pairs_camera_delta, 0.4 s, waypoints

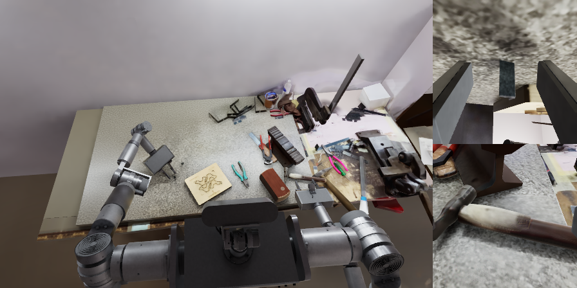R 456 198 1234, -6 -56 83, 100 -10 1, 80. L -252 171 1344, 55 77 34, 66 -64 39, 36. Camera 1246, -2 -53 -85

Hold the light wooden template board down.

R: position x=+0 y=-2 z=-1 | L: position x=+0 y=-33 z=-47 rotation rx=+0.1 ry=-0.1 rz=+0.0 grip=-1
